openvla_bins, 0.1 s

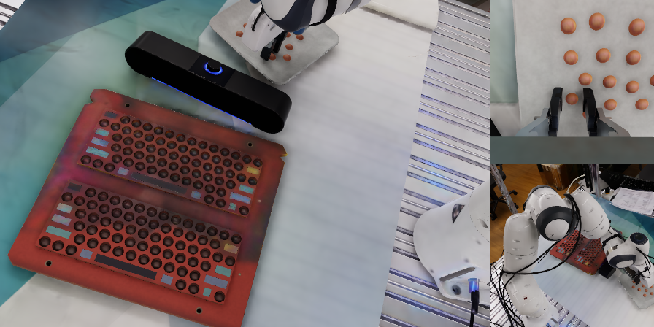R 51 -228 957, -19 47 86, 63 -62 47, 24. Camera 733, 18 -47 -87

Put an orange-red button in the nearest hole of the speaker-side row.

127 127 130 128 128 128 72
